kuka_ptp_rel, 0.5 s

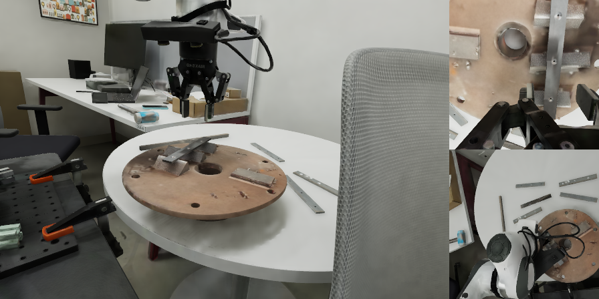R joints -6 -9 0 -153 1 147 -39, 419 -35 179, 2 1 -100, -55 83 -1, 47. Camera 150 -499 298, 57 75 -34, 81 -58 9

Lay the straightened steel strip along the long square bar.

PTP_REL {A1 0.09, A2 0.08, A3 0.03, A4 0.14, A5 0.38, A6 -0.12, A7 -0.51}
GRIP(46.3)
